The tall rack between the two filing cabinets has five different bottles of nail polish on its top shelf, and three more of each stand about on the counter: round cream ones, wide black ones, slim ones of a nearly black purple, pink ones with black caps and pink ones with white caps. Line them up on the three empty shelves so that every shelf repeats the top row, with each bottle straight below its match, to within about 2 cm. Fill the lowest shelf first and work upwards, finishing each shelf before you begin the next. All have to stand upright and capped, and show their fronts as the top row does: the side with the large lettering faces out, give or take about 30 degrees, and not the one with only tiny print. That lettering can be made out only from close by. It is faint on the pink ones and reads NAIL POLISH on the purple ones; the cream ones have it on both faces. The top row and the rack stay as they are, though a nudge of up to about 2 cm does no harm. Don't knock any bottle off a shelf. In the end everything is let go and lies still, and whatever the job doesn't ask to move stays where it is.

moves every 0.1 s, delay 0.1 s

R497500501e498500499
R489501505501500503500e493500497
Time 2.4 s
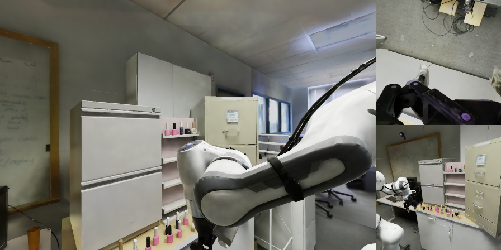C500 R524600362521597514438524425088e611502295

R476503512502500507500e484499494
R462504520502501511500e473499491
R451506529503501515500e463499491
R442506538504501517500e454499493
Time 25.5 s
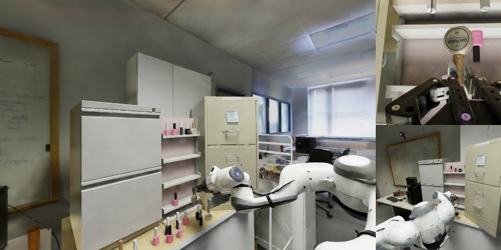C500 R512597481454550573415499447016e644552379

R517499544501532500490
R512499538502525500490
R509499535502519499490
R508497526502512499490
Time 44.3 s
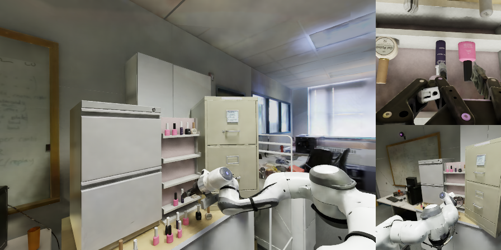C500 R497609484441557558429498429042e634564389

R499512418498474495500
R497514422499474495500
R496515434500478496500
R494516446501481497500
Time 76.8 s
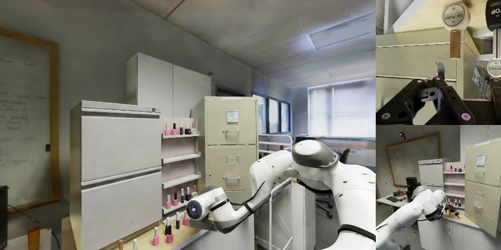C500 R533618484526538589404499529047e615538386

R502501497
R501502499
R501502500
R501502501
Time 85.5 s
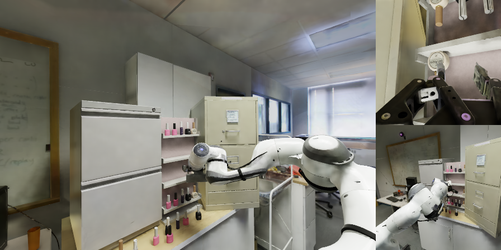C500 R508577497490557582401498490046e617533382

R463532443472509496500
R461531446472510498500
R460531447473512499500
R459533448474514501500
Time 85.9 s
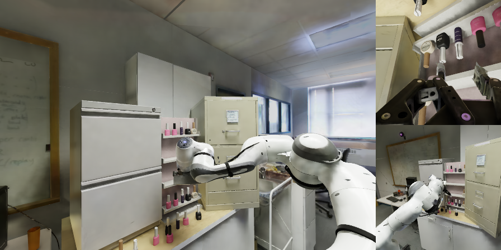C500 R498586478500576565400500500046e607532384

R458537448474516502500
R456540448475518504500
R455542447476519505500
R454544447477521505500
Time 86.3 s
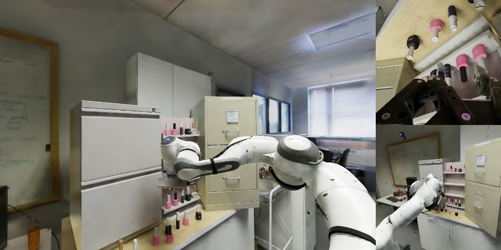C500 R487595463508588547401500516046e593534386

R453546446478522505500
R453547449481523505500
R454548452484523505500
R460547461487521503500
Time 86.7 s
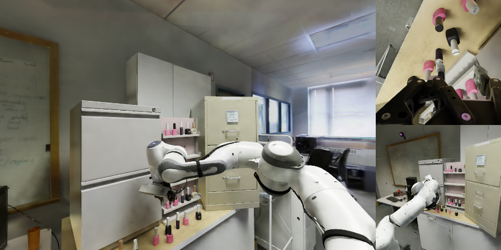C500 R474606448511594533407498538046e581540387

R466545468489518502500
R477540477490513501500
R484535483491509500500
R492526488492505500500
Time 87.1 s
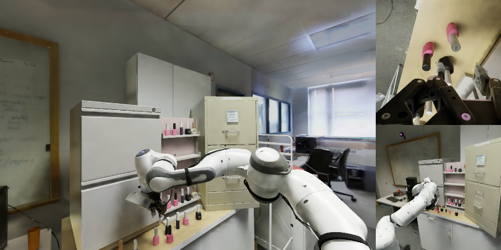C500 R465616441512596527415496553046e571545388

R495519490492503499500
R496513490493501499500
R495511490493500499500
R495511489494500499500
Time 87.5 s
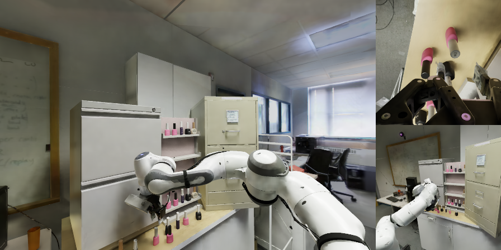C500 R465618441513596525417496556046e570547388

R495512488494500499500
R496511489494500499500
R497508493495499499500
R499504497497499500500
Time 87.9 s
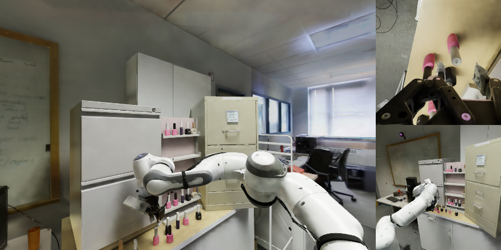C500 R464621439514597522417499556046e569548388

hold
R501498501
R501497501
R501497500
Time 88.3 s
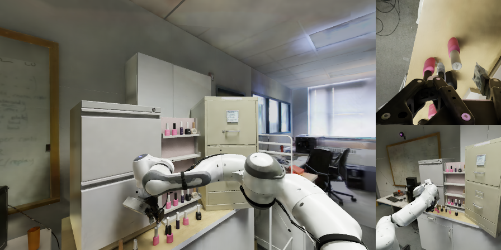C500 R463622439514597519418500557046e568550388

R501498500
R502499500
R502499500
R502500500
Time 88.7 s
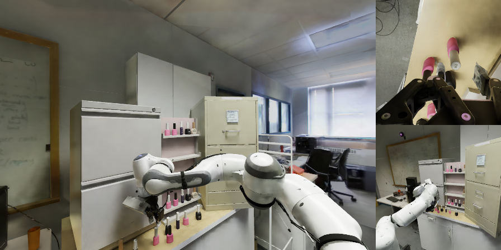C500 R463621439513597519417500556046e568550388

R502500500
R502500500
hold
hold
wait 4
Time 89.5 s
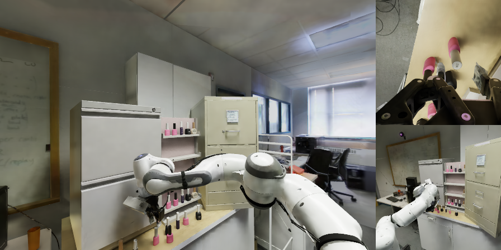C500 R463622438513597519417501556046e568550388

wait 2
R500508501
R500517502
R500526502
R499533504
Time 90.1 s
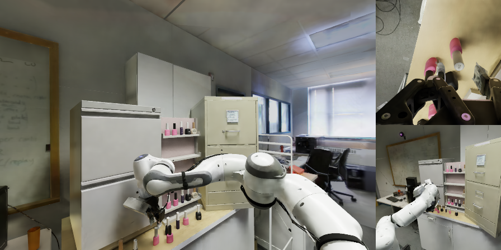C500 R464623438514597519417501555046e569550389

R496528504
R494520505502501502500
R493512505502502502500
R492506505503502503500
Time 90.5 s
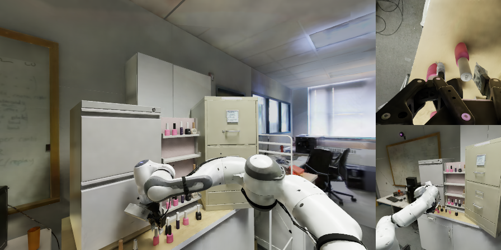C500 R466629438516597518416503555046e569552390

R492505505503502503460
R492505505503502503460
R494506504502501502460
R496506502501501501467
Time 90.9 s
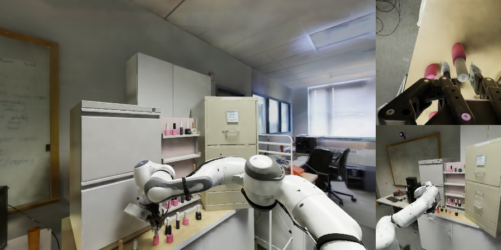C500 R465629438514597519417501555028e569552390

R498504501500500500476
R499502500500500500484
R499497500500496500484
R499491500500491500484
R499490500500478500490
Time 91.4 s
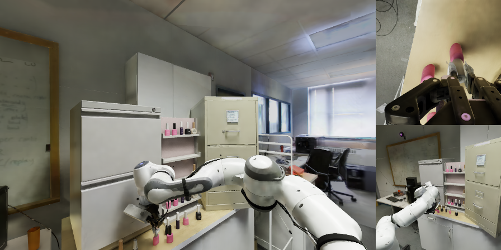C500 R464630439513597520417500555016e569553390

R500489500499466500490
R502489500499454499490
R504489500499447499490
R504490500500443500490
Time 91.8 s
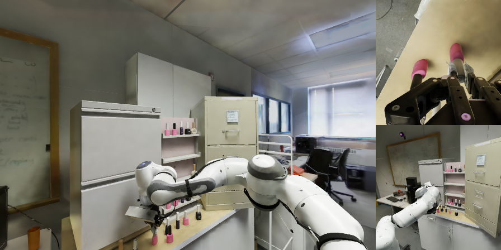C500 R462629439507597523404500527016e573552391

R503492499500441500490
R503493498500440500490
R502493497500440500490
R501492497500443501490
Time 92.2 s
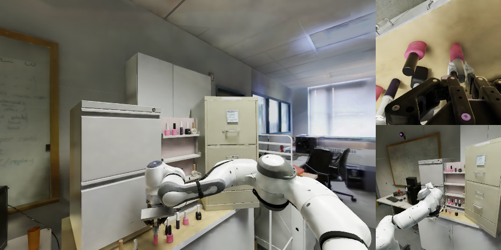C500 R463629440494597523404501471016e583554394

R500492497500446501490
R500492498500453501490
R499492499500459501490
R498492499500469501490
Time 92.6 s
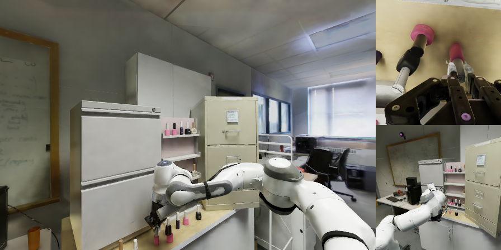C500 R463630439484597516430501428016e590558396

R498492499500476501490
R499494499500485501490
R500496499499490501490
R501499500499494501490
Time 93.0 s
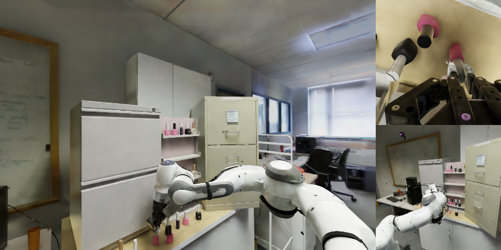C500 R463630439480597513447501415016e592560397

R501501500499495501490
R502503500499496500490
R502505500499497500490
R503505500499497500538
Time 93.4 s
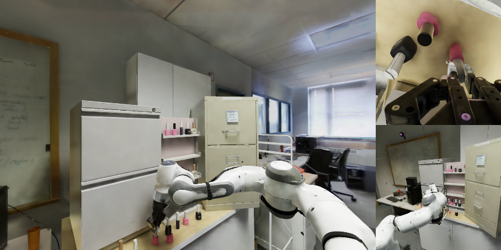C500 R462630439479597513448500414016e592561397

R503505500499497500538
R503505500499497500537
R503501501500497500528
R502497503501497500519
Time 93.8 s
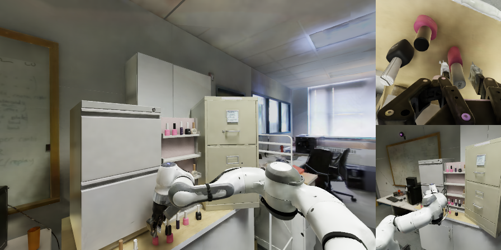C500 R462632438479597511449499414040e592562398

R502495504502498500510
R502484503502500500500
R501474502502502501500
R501469500504509504500
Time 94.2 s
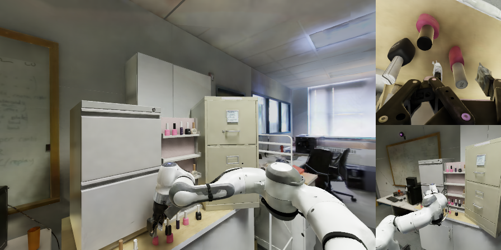C500 R462631438478597511450499413055e593562398

R503469499506516506500
R504476497508523508500
R505483496510527509500
R505488495512531510500
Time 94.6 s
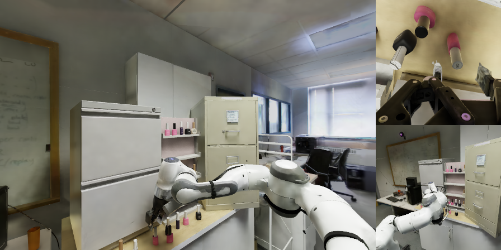C500 R461623439473594519440498420055e596559397

R505491494513533510500e509464489
R506492495515535510492
R507492497517537509492
R507490499521540508494
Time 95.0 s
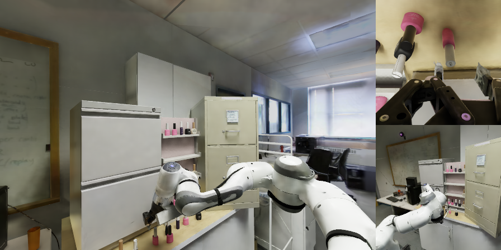C500 R461621437471588537419498441049e598554396

R507487500524544508500
R506485501527547505500
R504481502530549504500
R501481504529545502500
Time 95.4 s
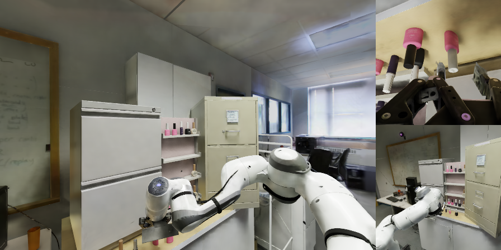C500 R463623434486578561403500477046e590546392

R499481507527540501500
R498485511521530501500
R499491514516522501500
R500494513510514501500
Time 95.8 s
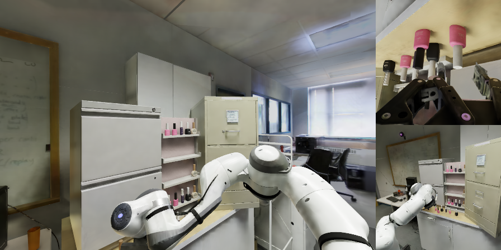C500 R463622433511562578401503512046e570542386

R502495511506510501500
R501494507504507501500
R500494504503505501500
R499494501503504501500
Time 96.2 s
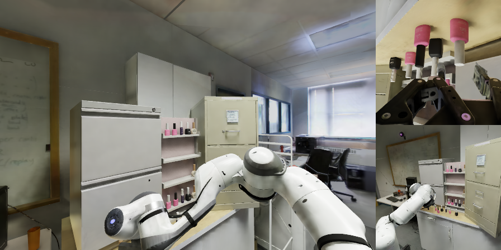C500 R463622437516558580402502519046e566543384

R499495499503504501500
R499496499502503501500
R499497499
hold
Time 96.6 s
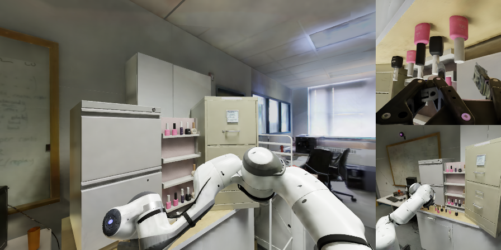C500 R463620436518557581402500521046e565543384

hold
hold
hold
hold
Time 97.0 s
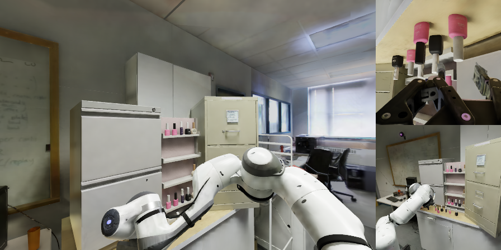C500 R463620437518556581402500522046e564543383

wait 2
R500510502
R500519505
R500528508
R497534510
R493528507
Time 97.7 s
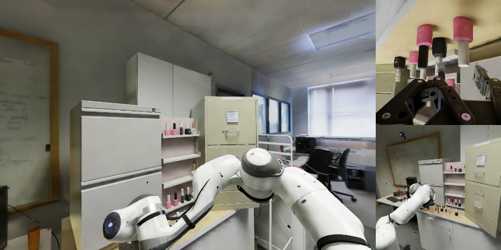C500 R465624438520555581403501523046e564544384

R491520504
R489512501
R489507500
R491505499499499501460
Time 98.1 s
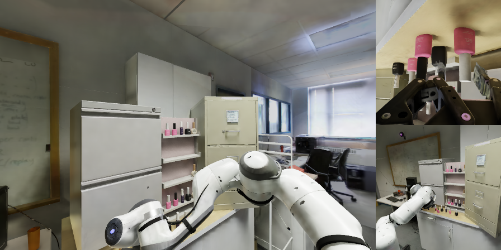C500 R465629440520556581403501523046e563546385

R495504500500499501460
R497503500500500500460
R500502501500500500468
R501501501500500500477
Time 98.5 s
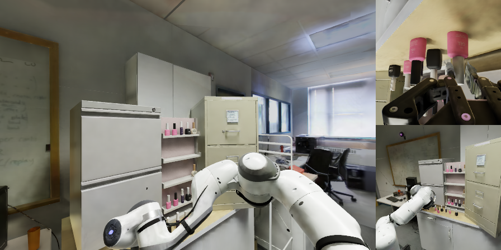C500 R463630440518556581402500522020e562548385

R501500500500500500484
R502489501500499500484
R502479501500498500484
R504459506500493500490
R507440511500488499490
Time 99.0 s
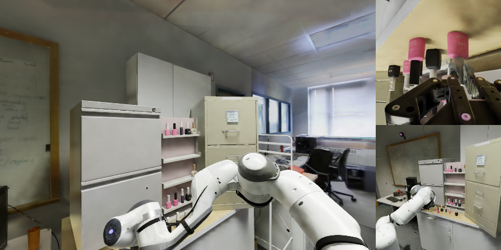C500 R462629440518556581402499522016e563547385

R514426519501481498490
R522420524501475498490
R529423526502471497490
R534428527503468496490
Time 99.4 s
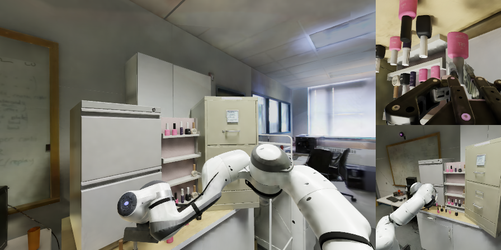C500 R461610447503559581400496506016e576540386

R536435526504466496490
R535439525505465496490
R532443525505465496490
R529444526505465496490
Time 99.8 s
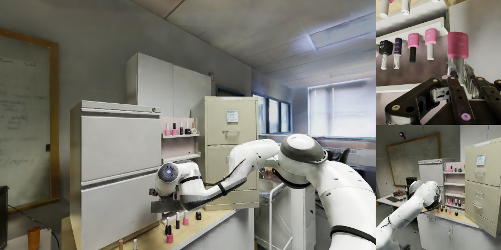C500 R469591458476558578404496473016e601533385

R524447528504465497490
R519449529502465498490
R512456531500466499490
R506460534500467500490
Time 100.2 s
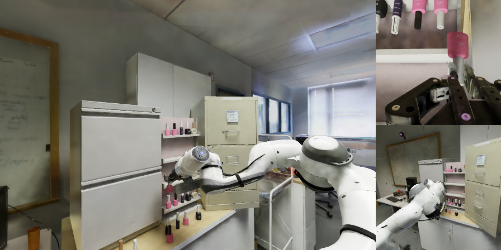C500 R477577468453557568418500443016e618536384

R496473533501472501490
R488484531501475502490
R480494525501482502490
R475498519500487502490
